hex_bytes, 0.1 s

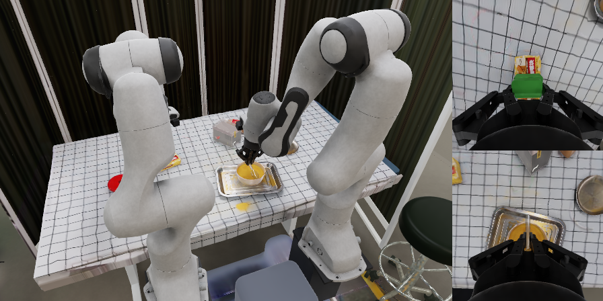R 92 796 967, -8 97 23, 94 0 35, 8. L -274 819 1052, -1 100 -1, 53 0 -85, 58. Camera 889, 0 61 79, 100 0 0

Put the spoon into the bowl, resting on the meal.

7FB80481A800800800FFB801801820800800800C9A
